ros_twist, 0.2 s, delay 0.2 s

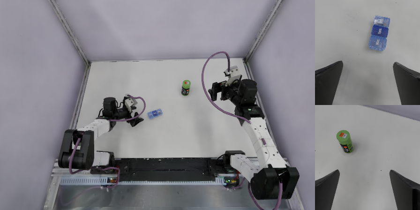R 336 -254 237, 89 31 -34, 34 -94 1, 87. L 285 164 72, 46 -78 -43, -84 -53 6, 87. Camera -169 19 955, 50 4 -87, 0 -100 -4

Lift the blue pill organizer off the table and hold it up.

right_twist: {linear: {x: 0.000, y: 0.000, z: 0.000}, angular: {x: 0.00, y: 0.00, z: 0.00}}
right_gripper: {position: 0.087}
left_twist: {linear: {x: -0.010, y: -0.016, z: -0.036}, angular: {x: 0.04, y: 0.03, z: -0.15}}
left_gripper: {position: 0.087}
